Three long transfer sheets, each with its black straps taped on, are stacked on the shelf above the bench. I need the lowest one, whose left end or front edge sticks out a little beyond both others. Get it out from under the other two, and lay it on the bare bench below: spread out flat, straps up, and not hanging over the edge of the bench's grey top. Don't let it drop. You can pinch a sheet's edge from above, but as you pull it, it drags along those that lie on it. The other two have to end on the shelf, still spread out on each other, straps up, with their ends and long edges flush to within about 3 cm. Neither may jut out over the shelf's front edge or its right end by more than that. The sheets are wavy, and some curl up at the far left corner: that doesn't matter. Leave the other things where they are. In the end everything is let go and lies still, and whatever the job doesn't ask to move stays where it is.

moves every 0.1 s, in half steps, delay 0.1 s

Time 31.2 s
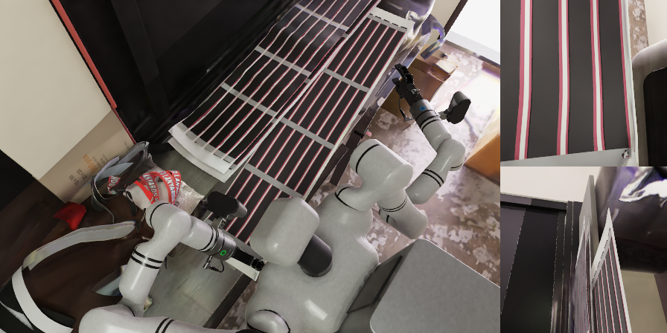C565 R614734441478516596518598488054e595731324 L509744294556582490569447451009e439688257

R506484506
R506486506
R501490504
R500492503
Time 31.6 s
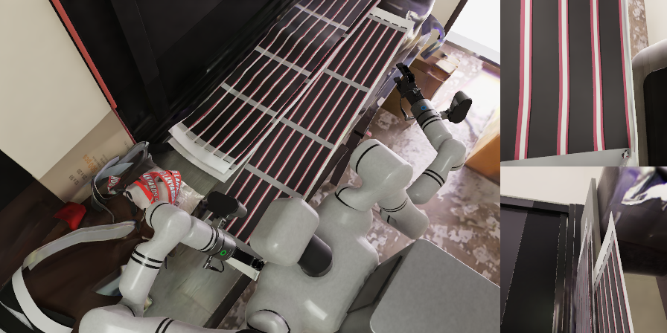C565 R615733442478515596518598488054e596731324 L509744294556582490569447451009e439688257

R501496501
hold
hold
hold
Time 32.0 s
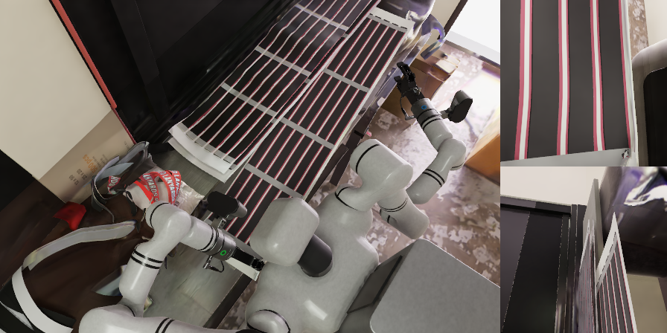C565 R615732442479515597518598489054e596731325 L509744294556582490569447451009e439688257

R507512527500502500500
R517524554500504500500
R514526559
R508520559500502500500
R504514561
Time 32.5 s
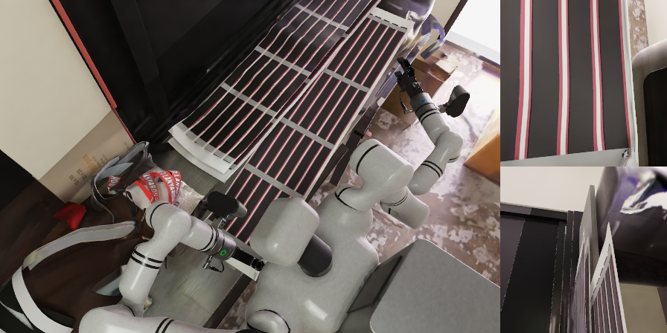C565 R618736451481515597518598489054e597731331 L509744294556582490569447451009e439688257

R498508544
R497504534
R497506534
R494504534
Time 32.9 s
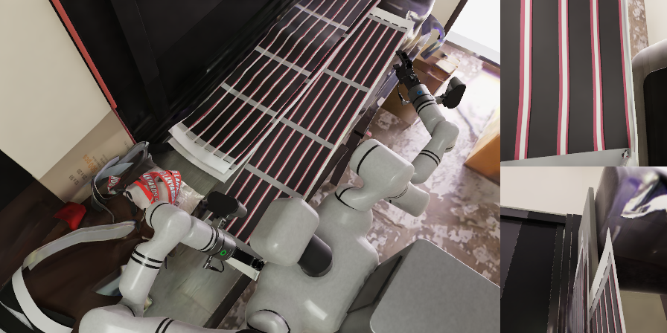C565 R619738460482515597518598489054e598730339 L509744294556582490569447451009e439688257

R496502524
R494502517
R493502516
R490502516
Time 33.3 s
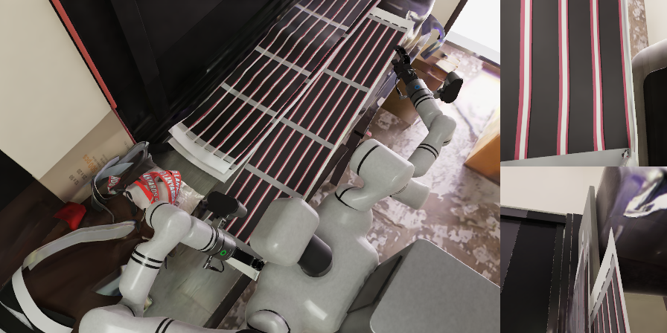C565 R618738465482515597518598489054e599729342 L509744294556582490569447451009e439688257

R491502514
R493504513
R493504513
R494502511
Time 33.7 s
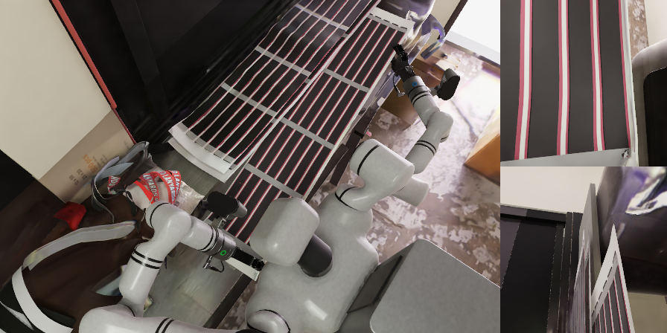C565 R617738467482514597518598489054e598729344 L509744294556582490569447451009e439688257

R496502507
hold
R499502499500500500460
R499502499500500500460
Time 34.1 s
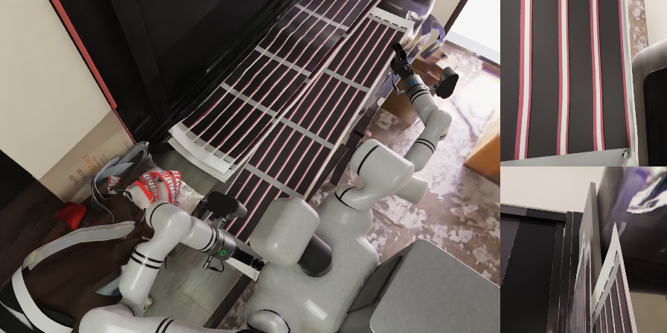C565 R616738469481514597518598489048e598729345 L509744294556582490569447451009e439688257

R499502499500500500460
R500502500500500500477
R500500500500500500491
R500500500500500500491
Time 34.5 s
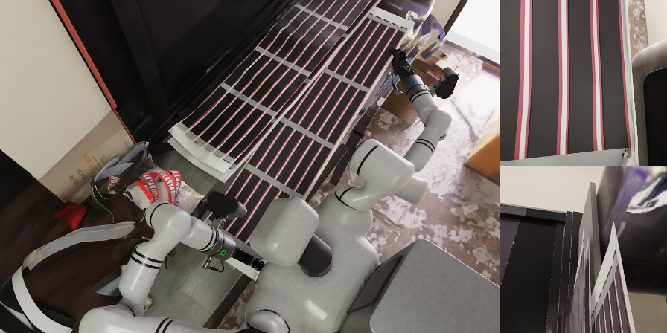C565 R616739469482515597518598489010e598729345 L509744294556582490569447451009e439688257

R500500500500500500491
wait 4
R496478501493500490491 L500490500500506500492
R493458504486500477491 L500478500500514500492
R493444504485498467491 L503470500500510500492
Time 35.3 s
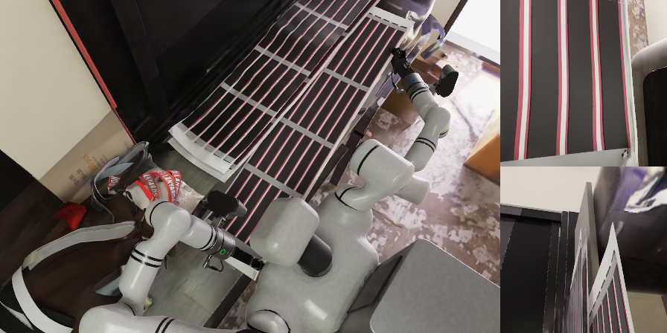C565 R615735469483521596523596483010e601727345 L508742294556582487567447449009e439687258

R494446503485498467491 L503470500500500500492
R492442503483498466491 L500470500500496500492
R492440503480500466491 L499470499499496501492
R493444504483500469491 L499472499499496501492
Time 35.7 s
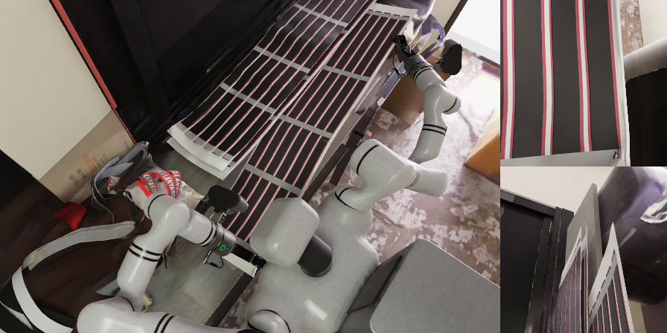C565 R613726470488534593539588473010e608721346 L509737294556582488568446450009e439684260

R494452503486500472491 L499476499499496501492
R513472490492504483491 L496486496499502501492
R531484480497506489491 L494494494499506501492
R550500465499508496491 L494498491499508501492
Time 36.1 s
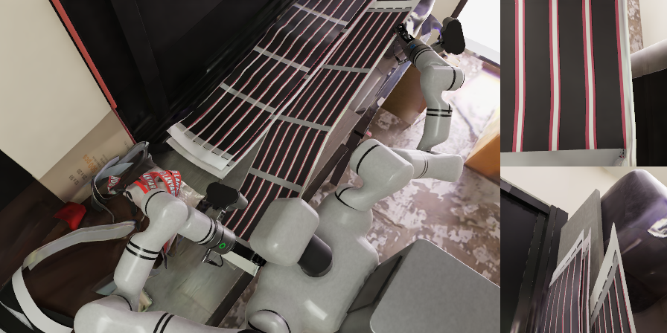C565 R613718469495543590551578465010e614713351 L509733294556582488568446451009e439681260

R552504459499508499491 L496498487499508501492
R534532455501506504491 L489518480500506500492
R509552458506504509491 L482536473500506500492
R503548469504504510491 L483532474
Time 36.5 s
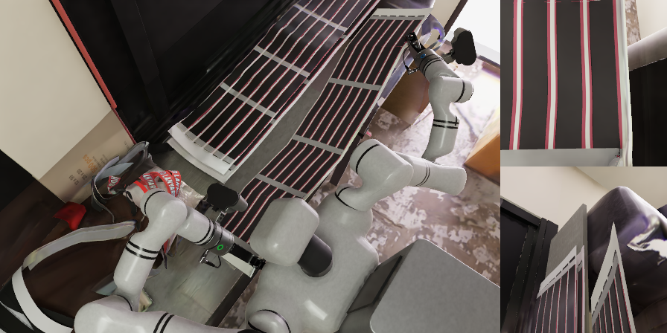C565 R620721461498542591550579464010e614716343 L507734292555582486566447447009e439682259

R497548475506502509491 L486534475500502503492
R490554473508500509491 L482546470
R489568469506500511491 L479552467
R489568469504500513491 L480550469501500501492
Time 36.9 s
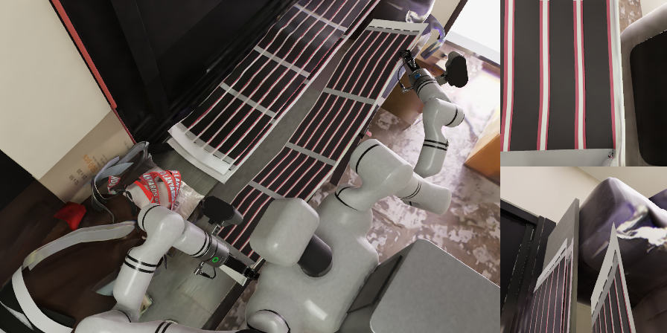C565 R619731456496538593546583468010e607724334 L504743287554583486566448446009e438687253

R487568467506502514491 L479552467503500503492
R486566469506502511491 L479550467501500504492
R485566470506502511491 L479550467501500504492
R482566470506502514491 L479552467503500506492
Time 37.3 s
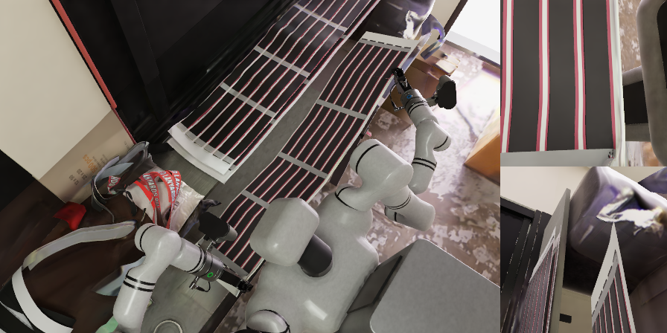C565 R616744450493533594541587472010e598730326 L500753282552585488567451445009e439693244

R482556476504500513491 L482544470
R482556476504500510491 L482544470503500506492
R480558474504502510491e473506473 L477550469504500507492
R482552476503502511491e482502476 L482542470503500506492
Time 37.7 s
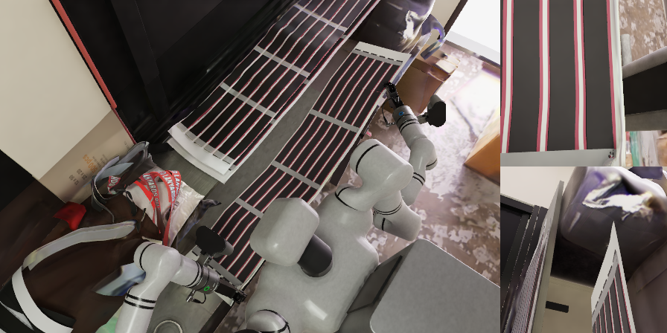C565 R611755445491529595536590476010e591733321 L495763278549587491569455443009e440697236

R486550477503502508491 L479542473501500507492
R483558477504502507491 L472548474503500508492
R485558476501504507491 L473546473503500508492e519522459
R486554480500506508491 L470544479504498510492e518520462
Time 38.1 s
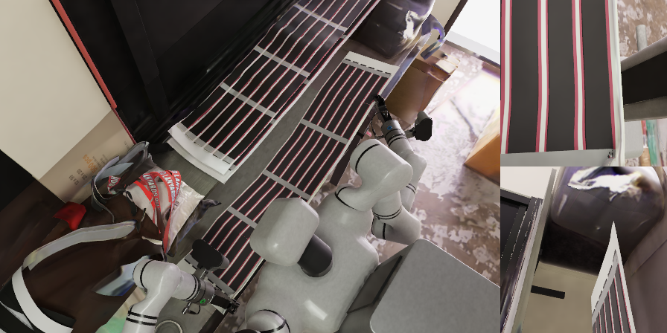C565 R605767441489525596532592479010e590732316 L490772273543590493572461442009e443700228

R476554484501504507491 L463548483504498510492
R470560484503502508491 L460552483503498511492
R466558489501502507491 L455552486503498514492
R459556496501502507491 L451550490504498516492
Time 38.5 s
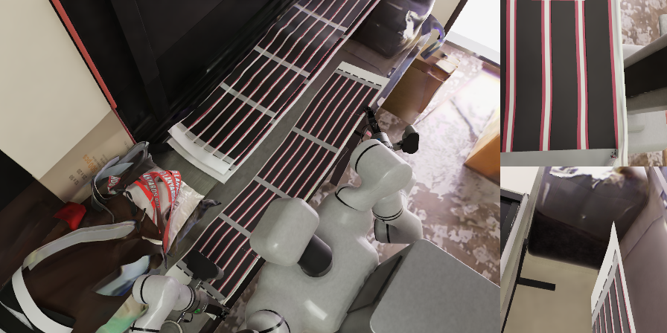C565 R600778438489524597529594481010e590732315 L482782271536593498575470441009e446703221

R456550498501502507491 L449548494506498514492
R458550500500504506491 L451548496506498514492
R456548501 L448550498504498516492
R463538503 L458540497504498513492
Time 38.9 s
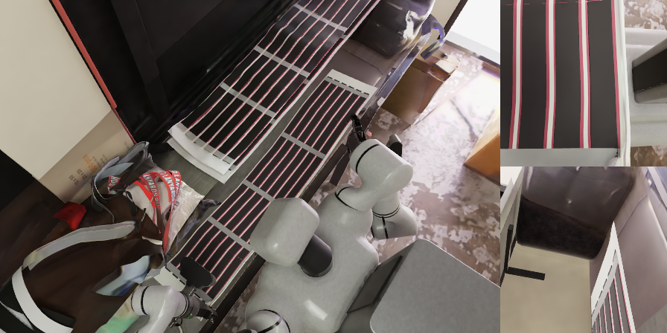C565 R591789438490523597528594481010e588733319 L472792272525597503578482440009e449705217

R470532504 L466538500504498510492
R473530504 L469538500504498510492
R476528504 L473532501503498508492
R487514504 L489518497
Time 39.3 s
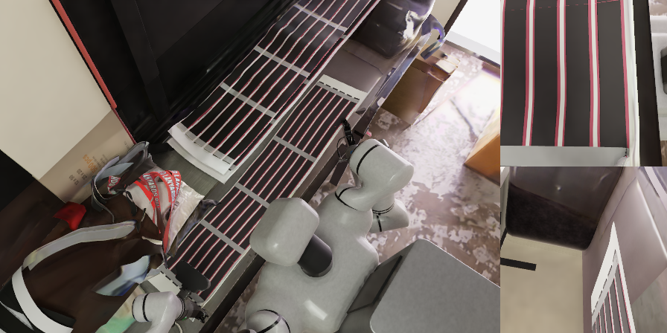C565 R584796438490523597527594480010e585736324 L464799273517598507580491441009e451707215

R493512504 L493518496500500503492
R496516504 L494522497
R492518503 L494522497500500503492
R491512506 L496516499
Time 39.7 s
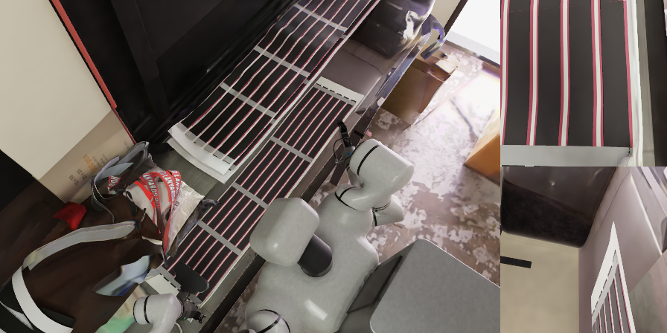C565 R583800438490523597526594480010e583737328 L461803273514599508580493441009e452708215

R496506504e510498510 L500510497
R497506503499502499491e511498509 L500510497
R504508501 L501512499499500501492
R503512500 L501514499
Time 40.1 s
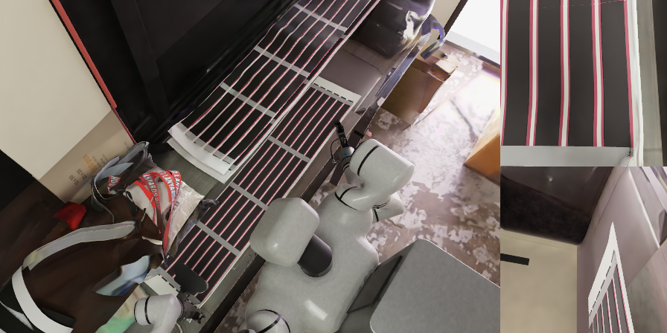C565 R581802439491523597526594480010e583737331 L460806273513599508581494441009e453710215

R500512503500500497491 L501514499
R499508501 L501510499
L503506497
L501502496
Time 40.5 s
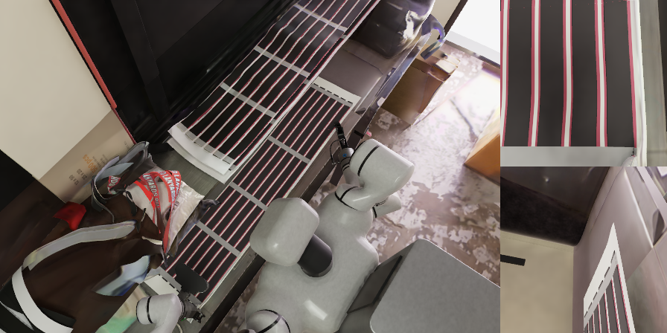C565 R581804439491524597527594480010e582737333 L460807274513599508581495441009e454711216

L503502497
L503502497
L503502497
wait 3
R501500501500500500521 L501500499499500501520
R501500501500500500521 L501500499501500501520
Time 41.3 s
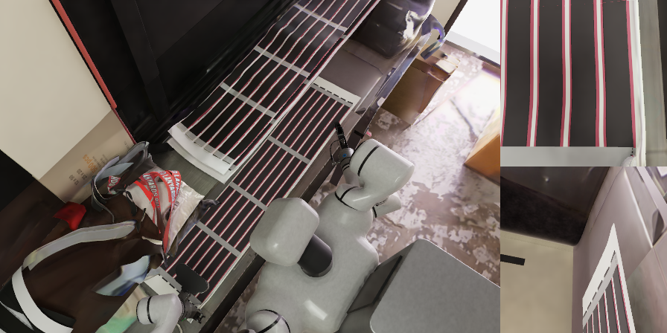C565 R581804439491524597527594480011e582737333 L460808273513599508581494441010e454711216

R500498500500500500516 L500498500501500501516
hold
hold
hold
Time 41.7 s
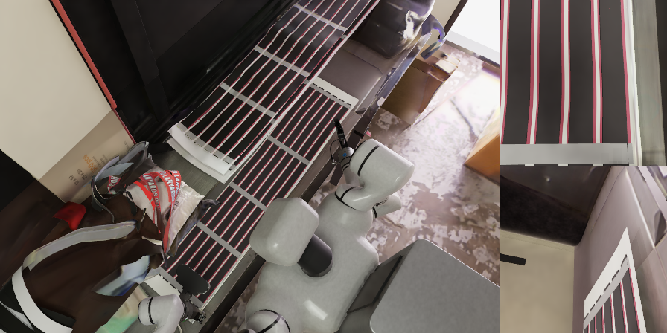C565 R581803439491523597527594480029e582737333 L461808273513599508581494441028e454711215

hold
R503500469 L500474497
R506500441 L501448493
R509502449 L500458494
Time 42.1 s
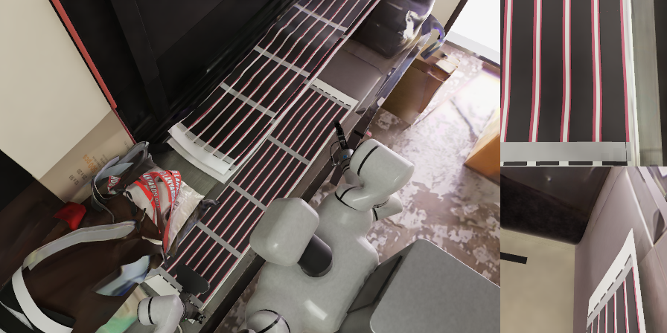C565 R581803434491524597528594480029e583737330 L461803273512599509581495442028e453709214

R506500469 L504458484497502497500
R501494476 L511442477496502496500
R506496480 L507456482
R507490493503498497500 L511460472494502494500
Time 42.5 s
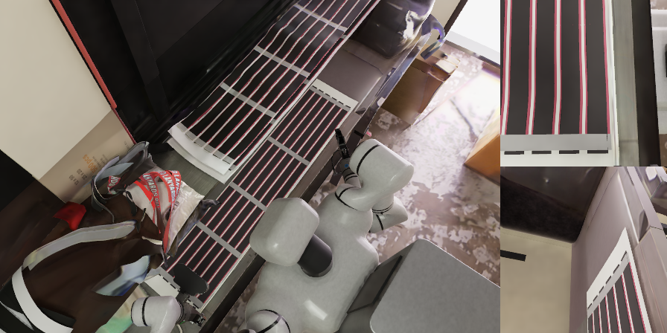C565 R581803428491524597528594479029e585736324 L462794270514599507580493441028e451704212

R503484500504496493500 L521452462492502489500
R501482501504494493500 L519448459492502489500
R501474501507490487500 L509472475494502494500
R501462504511484480500 L499492490
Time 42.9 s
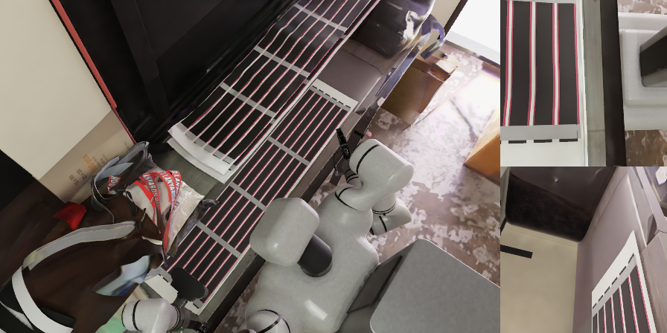C565 R582800428488522597533593483029e587735323 L466786264521598502579485441028e449698210

R503450506516480476500e541484507
R503446506517478475500e547480507
R510442507518478473500
R507444507517478472500
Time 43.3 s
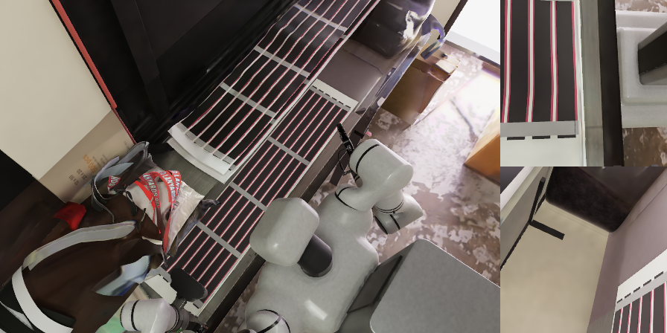C565 R581791428477515596549587499029e594732324 L466785263521598502579484440028e449697209

R503446506517478472500
R503444506517478472500
R501446504517476472500
R501446504517476472500
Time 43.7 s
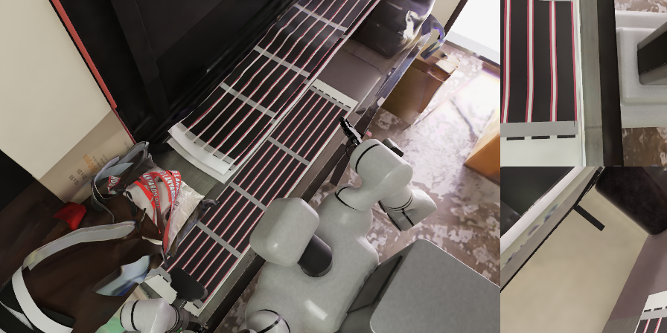C565 R582780429464509593564574518029e601728325 L466785263521598502579484440028e449697209

R501446507517478472500
R501446507516478473500
R500448511516476473500
R500448514516476470500
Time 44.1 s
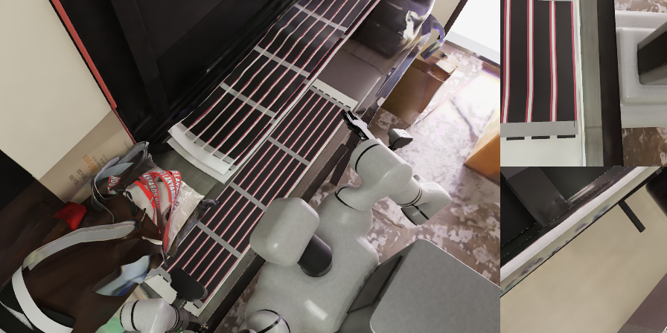C565 R581770430451507587573558536029e608722328 L466785263521598502579484440028e449697209

R499448518517478469500
R497448517517478472500
R496448521517476472500
R494448525517476472500
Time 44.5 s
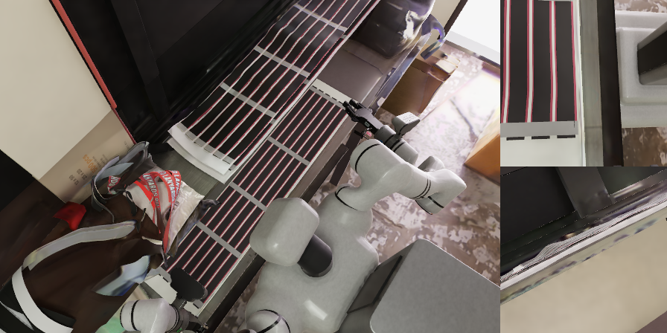C565 R581760433439508579576537554029e615716333 L466785263521598502579484440028e449697209

R490446530517476472500
R487446530517476472500
R483448531517478475500
R479452532516480476500
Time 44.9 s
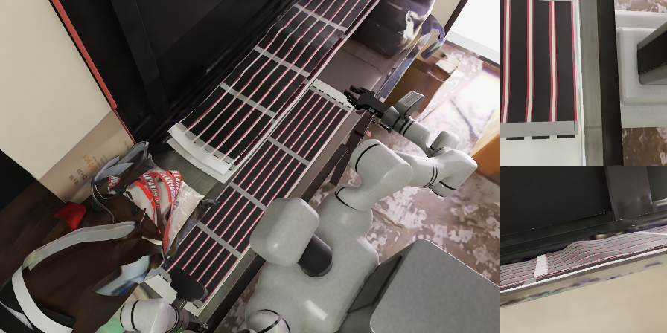C565 R579750439429513569571515569029e619708342 L466785263521598502579484440028e449697209

R474458531511482480500
R473462532510486484500
R463470534506492492500
R453478535
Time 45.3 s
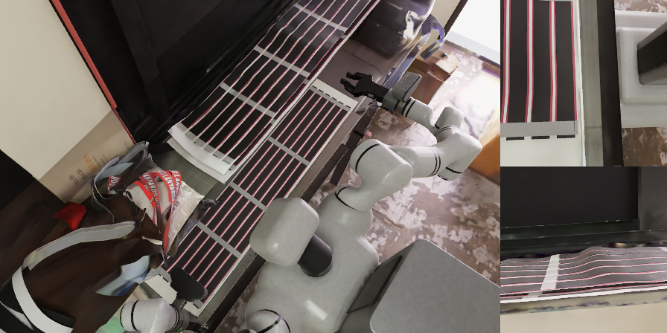C565 R575742445424517563564501577029e621702349 L466785263521598502579484440028e449697209

R448486535
R446492534
R452496528
R462496524
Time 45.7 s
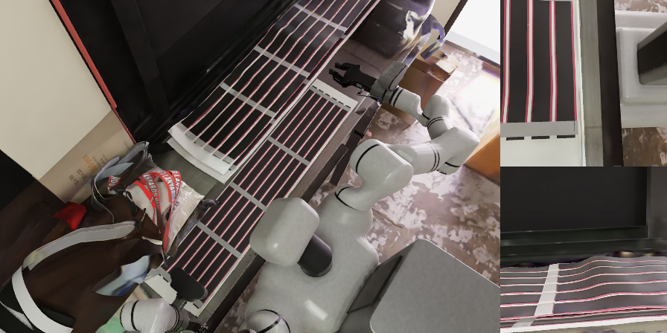C565 R565740452424517563564501577029e620702353 L466785263521598502579484440028e449697209

R474498517
R480498511
R487500504
R493498501
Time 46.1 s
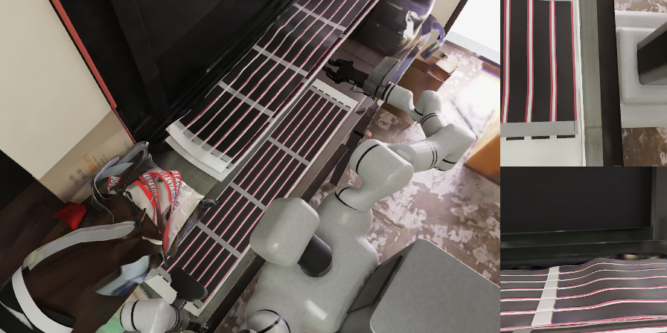C565 R561740455424517563564500577029e619702355 L466785263521598502579484440028e449697209

R511490483
R527484470
R535484468
R521490482e509500477
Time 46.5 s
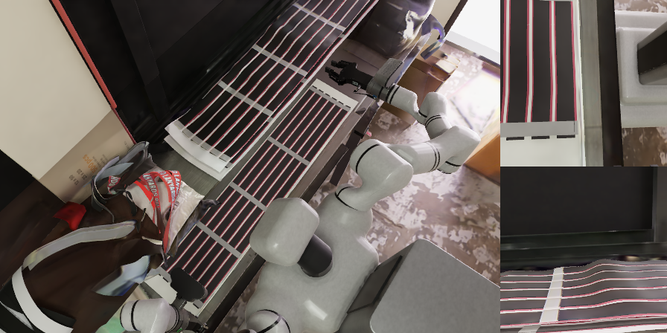C565 R564738451424517562563500578029e621701352 L466785263521598502579484440028e449697209

R514492486e504502482
R513494482
R516492482
R513492487
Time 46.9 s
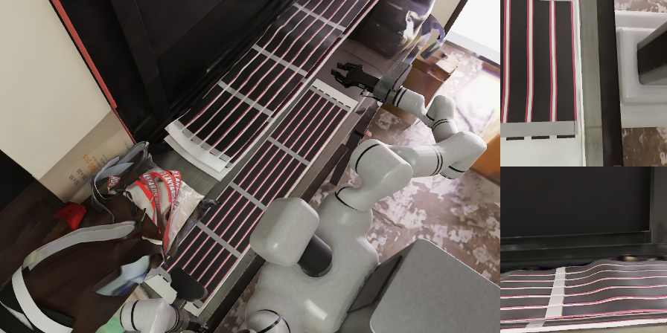C565 R567737448424518562563500577029e622700348 L466785263521598502579484440028e449697209

R510492490
R510492490
R510494490
R509494492
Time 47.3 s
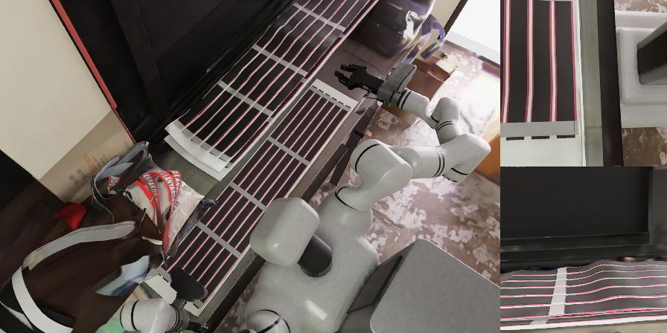C565 R570736446424518562563500577029e623699346 L466785263521598502579484440028e449697209

R507494493
R504494496
R501496499
hold
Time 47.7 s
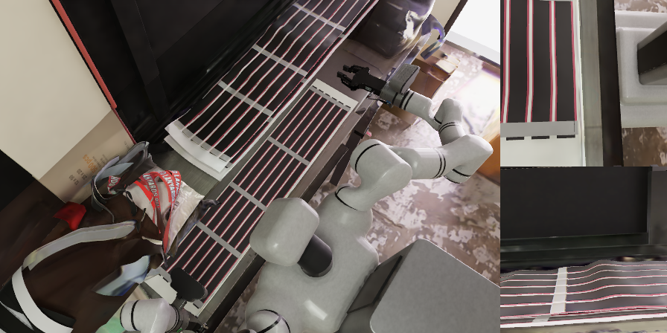C565 R571735444424518562563500577029e624698345 L466785263521598502579484440028e449697209

hold
hold
hold
hold
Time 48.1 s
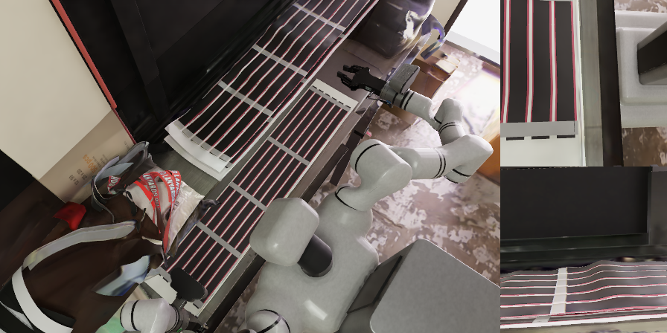C565 R571735444424518562563500577029e624698345 L466785263521598502579484440028e449697209

hold
hold
hold
hold
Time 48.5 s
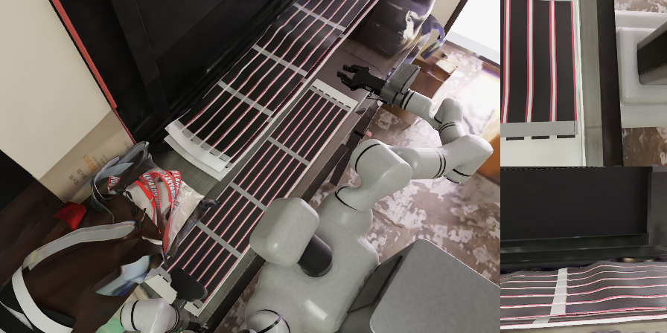C565 R571735444424517562563500577029e624698345 L466785263521598502579484440028e449697209

hold
hold
hold
hold
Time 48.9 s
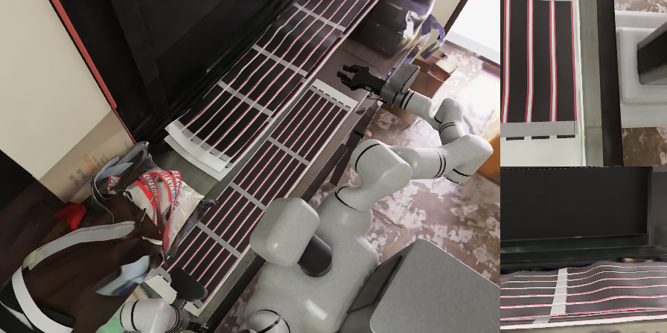C565 R571735444424517562563501577029e624698345 L466785263521598502579484440028e449697209

done
